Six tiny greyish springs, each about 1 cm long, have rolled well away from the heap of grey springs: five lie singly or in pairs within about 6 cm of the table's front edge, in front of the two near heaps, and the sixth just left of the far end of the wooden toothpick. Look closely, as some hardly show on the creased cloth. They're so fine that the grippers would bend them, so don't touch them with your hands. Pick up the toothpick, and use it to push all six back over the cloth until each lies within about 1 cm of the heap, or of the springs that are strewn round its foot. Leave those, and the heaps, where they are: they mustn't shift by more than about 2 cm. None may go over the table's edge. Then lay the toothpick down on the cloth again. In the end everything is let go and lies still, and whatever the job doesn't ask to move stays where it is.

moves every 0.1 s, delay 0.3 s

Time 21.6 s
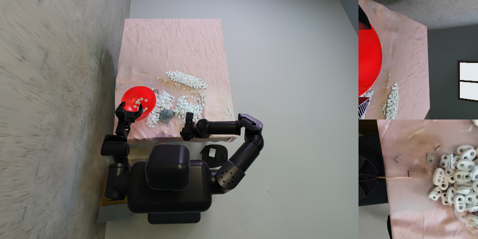C570 R517785315499600492599500485000e597697303 L432729364513528595599500487095e423758243

R485499503500510500500
R485499503500510500500
R485499502500510500500
R484499502500509501500
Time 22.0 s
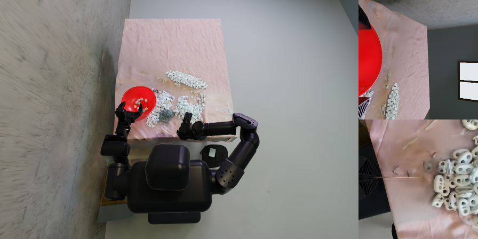C570 R511786317498600494596500471000e592700305 L432729364513528595599500487095e423758243

R483499503500509501500
R483499504500510500500
R483498506499509500500
R483498508499509500500
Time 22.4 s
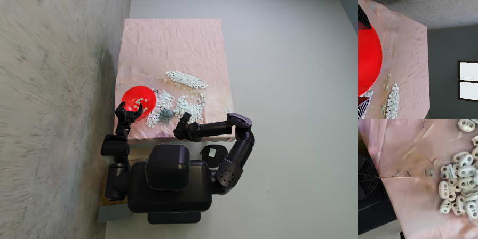C570 R505786318497600494591500458000e587704308 L432729364513528595599500487095e423758243

R482499512500509500500
R481499512500507501500
R481499514500503501500e483509503
R481499516e483508503
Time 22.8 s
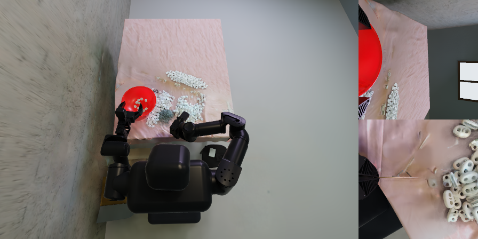C570 R498786320497600493584499446000e580706310 L432729364513528595599500487095e423758243

R485499516500497500500
R489499516500495500500
R491499513500493500500
R491499510501492500500
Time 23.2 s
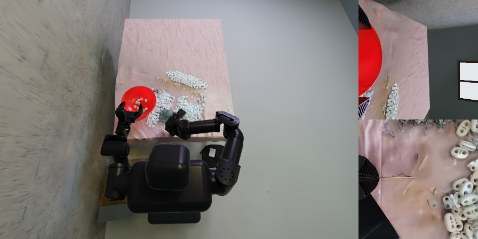C570 R491786326496600493583500444000e573709312 L432729364513528595599500487095e423758243

R492499507501491500500
R493499505500490500500
R494499504500490500500
R495499504500491500500e496501501
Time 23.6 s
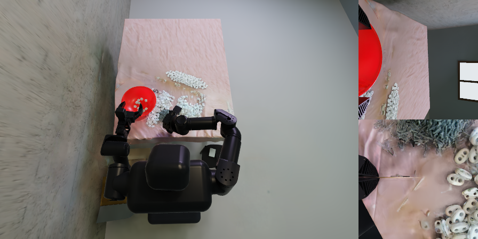C570 R487786330497600493588500453000e570708314 L432729364513528595599500487095e423758243

R495499503500491500500e496502500
R495499502500490501500
R495499501500491501500
R496499501500492500500
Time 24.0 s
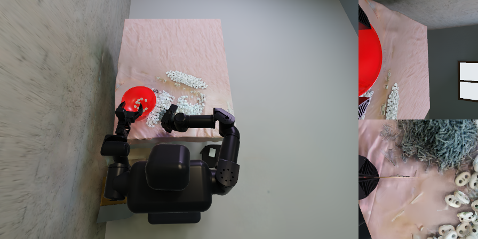C570 R485786331498600492594499466000e567707315 L432729364513528595599500487095e423758243

R496499500500495500500
R497499500500497500500
R501499500
R505499500
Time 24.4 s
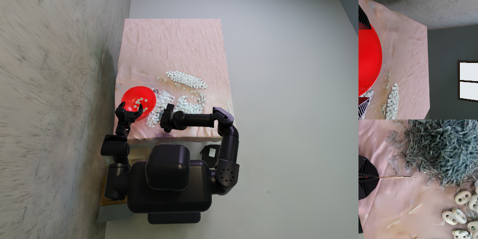C570 R483786331498600491597500478000e566707315 L432729364513528595599500487095e423758243

R507499500
R507499500
R507499499
R506499500
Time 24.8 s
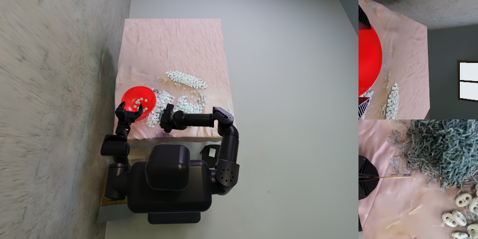C570 R483786330498600491598500479000e566707315 L432729364513528595599500487095e423758243

R503499500
R502499501
hold
hold
